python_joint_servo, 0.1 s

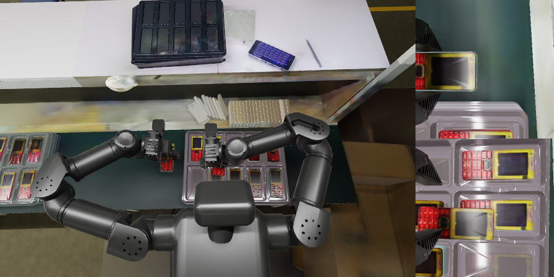R joints -91 -28 98 -130 -172 -17 -83, 271 5 124, -1 0 -100, -3 -100 0, 68. L joints -113 72 -118 -129 168 34 76, 318 218 114, 0 1 -100, -5 -100 -1, 60. Camera 29 32 1144, 35 -1 -94, -3 -100 -1
right.servo_j([-1.591, -0.484, 1.708, -2.275, -3.002, -0.304, -1.450])
right.gripper.move(0.068)
left.servo_j([-1.973, 1.251, -2.060, -2.254, 2.929, 0.594, 1.319])
left.gripper.move(0.060)

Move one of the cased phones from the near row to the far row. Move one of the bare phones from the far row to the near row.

right.servo_j([-1.602, -0.532, 1.706, -2.267, -3.004, -0.251, -1.446])
right.gripper.move(0.069)
left.servo_j([-1.974, 1.251, -2.061, -2.254, 2.930, 0.594, 1.318])
left.gripper.move(0.043)
